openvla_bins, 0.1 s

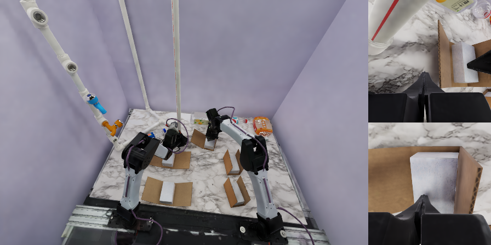R 165 110 1000, -5 34 94, 95 31 -6, 0. L 17 110 998, 50 -33 80, 75 -28 -59, 0. Camera 851, 2 -69 -73

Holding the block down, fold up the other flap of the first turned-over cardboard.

128 128 128 128 128 128 0 128 129 129 128 128 128 0
